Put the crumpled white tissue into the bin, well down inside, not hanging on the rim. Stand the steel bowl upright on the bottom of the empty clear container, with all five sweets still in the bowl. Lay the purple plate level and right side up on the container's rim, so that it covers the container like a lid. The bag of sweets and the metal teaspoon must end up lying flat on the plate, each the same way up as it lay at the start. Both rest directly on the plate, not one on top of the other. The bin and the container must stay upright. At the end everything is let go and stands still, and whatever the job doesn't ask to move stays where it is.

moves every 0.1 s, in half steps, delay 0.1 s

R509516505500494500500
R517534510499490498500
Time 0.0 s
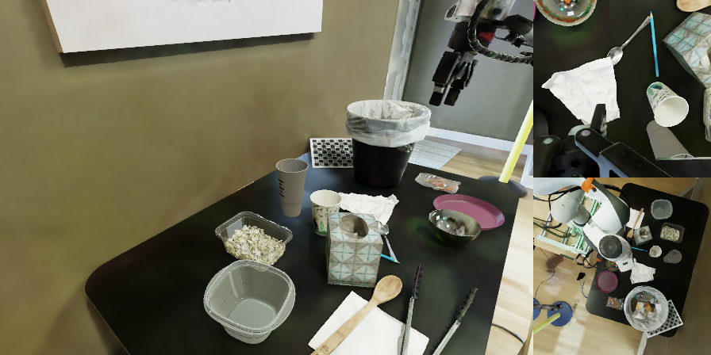C528 R597549413480598496426482435089e657452309

R536570521500472496460
R550598534500458496460
R561622543501440493460
R566636550502428490460
R567638551503420488468
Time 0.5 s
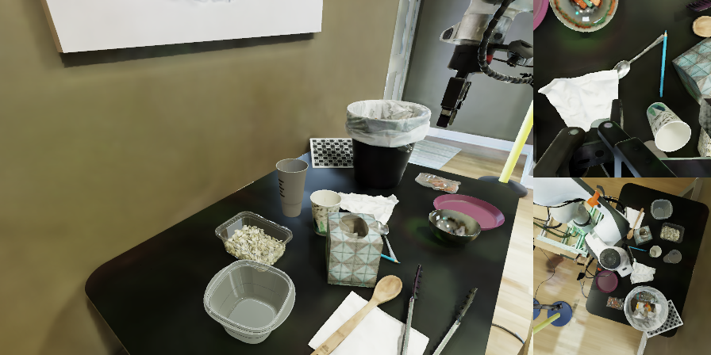C528 R604562415482598491441482422061e653451317

R566636554505416487478
R567634558507416486488
R567632562507418486500
R562622560506430489500
R554612557505442491500
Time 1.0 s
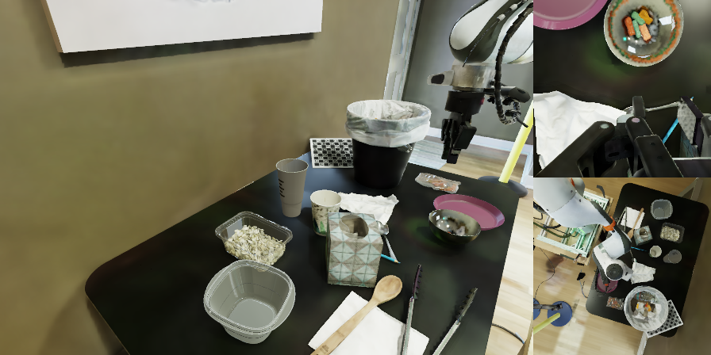C528 R617587421495599487484487402034e640451335

R542586549506460493500
R532564543505472496500
R519536533504482498500
R510514528504490500500
R506502524505494502500
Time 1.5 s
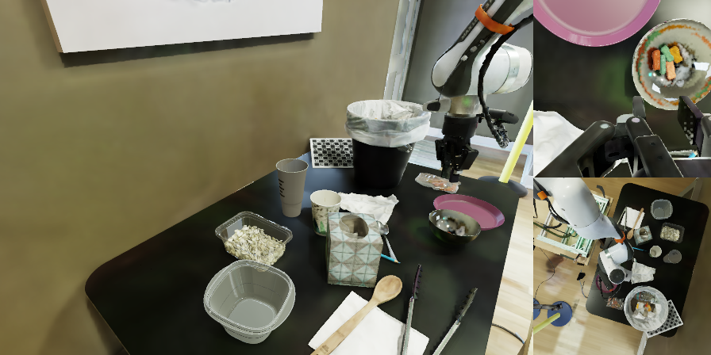C528 R623601426502599487506487401034e628455348

R502496519
R500496515
R502496514
R503496512
R503498507
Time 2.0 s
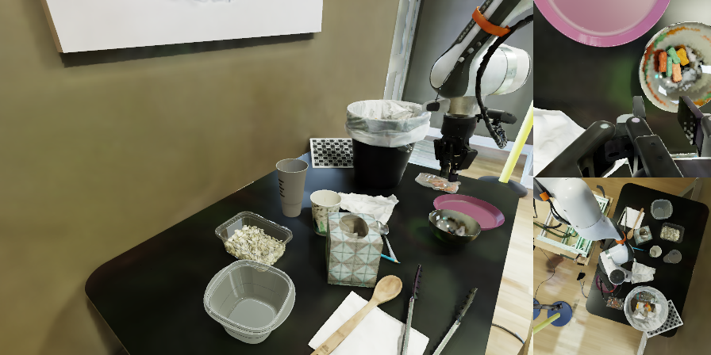C528 R623601428501599489508489401034e627456349

hold
hold
hold
hold
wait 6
R499518498
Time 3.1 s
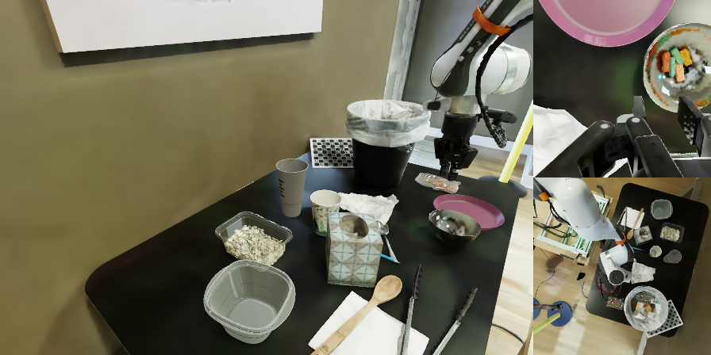C528 R624601429501599490508490401034e627456349

R498538496
R501572493
R503600488
R507618486
R509624485
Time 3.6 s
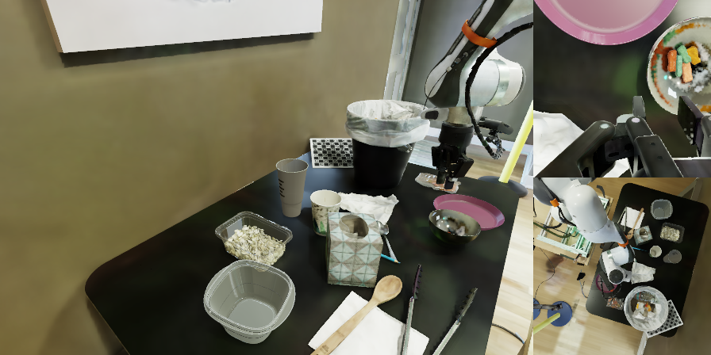C528 R622608428499600490507491401034e624458353

R509606490
R508586494
R503562503
R501544508
R500524511
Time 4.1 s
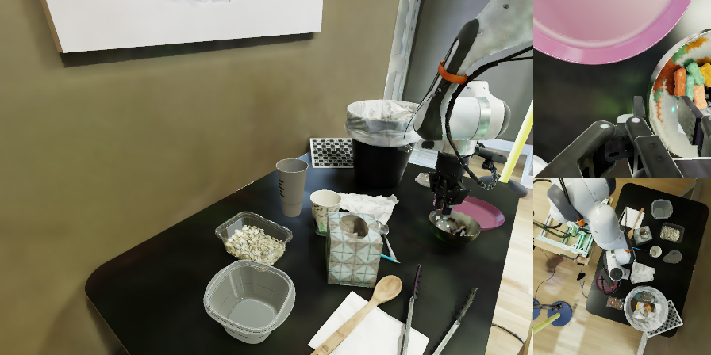C528 R624626425501599489507489401034e616467365

R500512511
R500504509
R497500508
R499500507500500500466
R499500507500500500466
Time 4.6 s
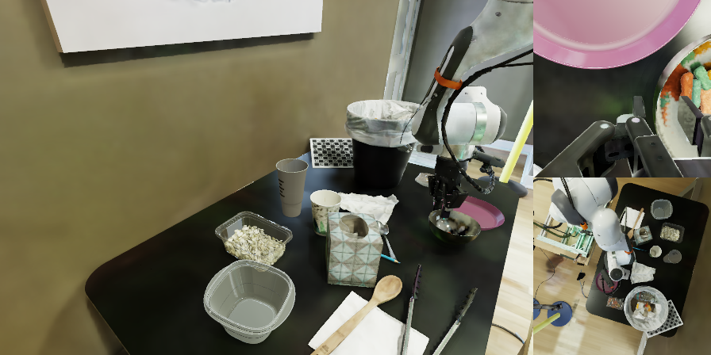C528 R624630425501599489507489401034e616469367

R500500504500500500469
R499502503500500500479
R500502500498500501489
hold
hold
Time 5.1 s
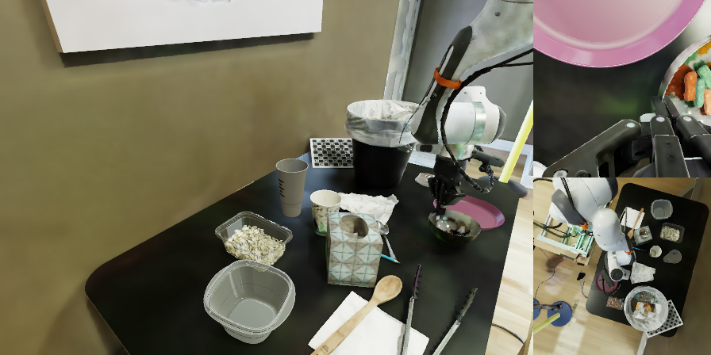C528 R623629426501599490507490401004e616469367

R499480498
R497460497
R471422484
R447386469
R403364445498498501496
R370354420
R352364399499496503496
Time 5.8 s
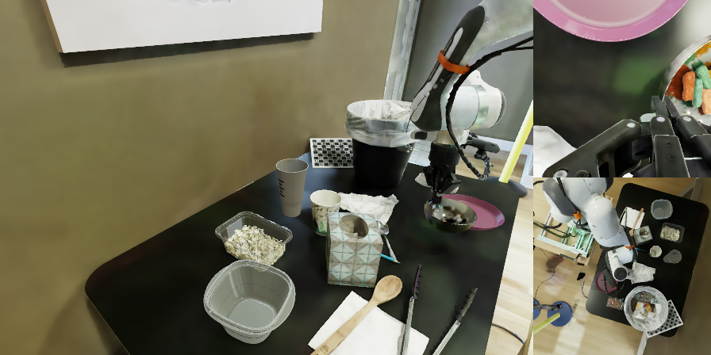C528 R617618427502599490510490401003e617463359

R347376388499496503496
R350394385498494501496
R351406387496494502496
R351420391497492499496
R351430396497492499496
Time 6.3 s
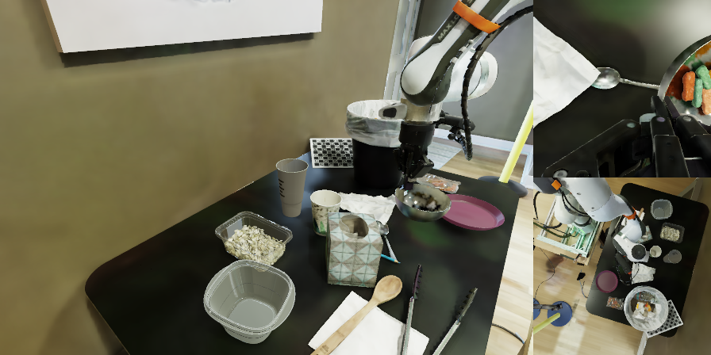C528 R586599412501600490516490402003e624454341

R348442399498492496496
R347450406498492496496
R345460412500490496496
R342470415499490494496
R338484417499490494496
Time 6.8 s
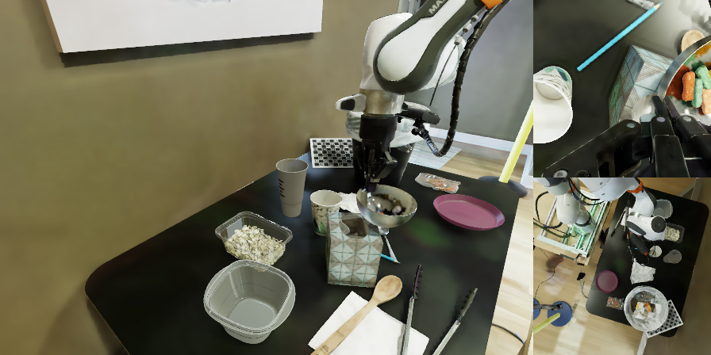C528 R555590395500600490525491404003e622453335

R333498419498492495496
R332514422498492495496
R331524424497492493496
R330532429499494492496
R329538430499494492496
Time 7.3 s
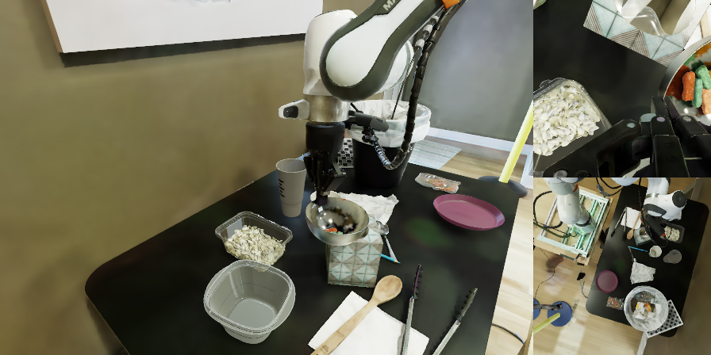C528 R524589380500600490534491407003e608457335

R328542432499496492496
R330544433499496494496
R347540441501498493496
R364536449501500493496
R396526463501502493496
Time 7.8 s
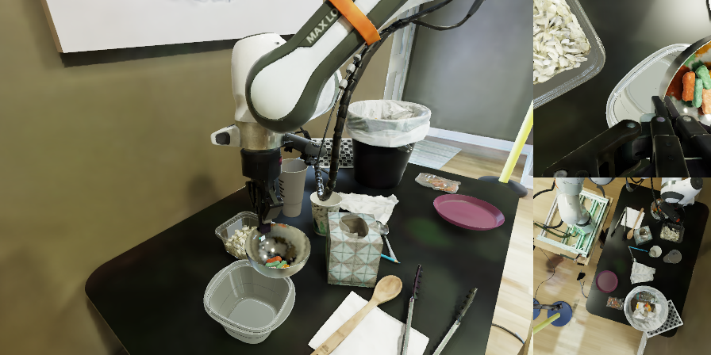C528 R494597367501599490540490409003e589469336

R422516473501502493496
R455506487501504493496
R477498493504504494496
R493492494504504494496
R501490493504504494496
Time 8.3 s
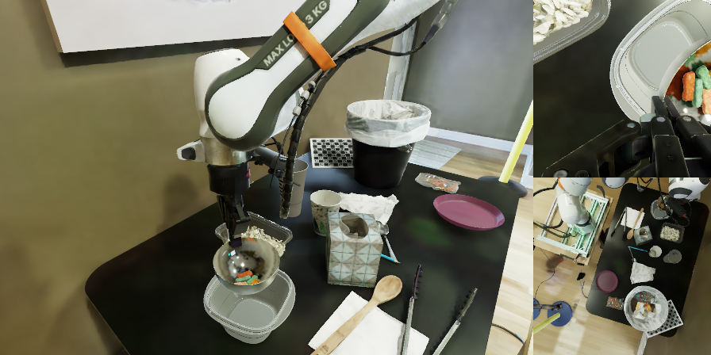C528 R482601364502599489541489410003e580477336

R506490493504504494496
R506490493504504494496
R506492493504504494496
R505494498505502496496
R505496502
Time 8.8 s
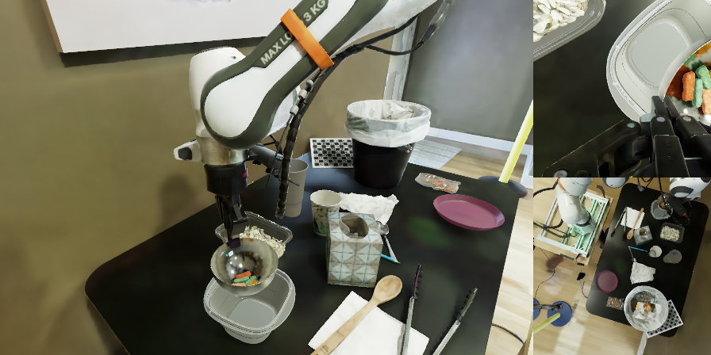C528 R481600362503599489540488409003e580478336

R505498506
R505498506
R504498505
hold
hold
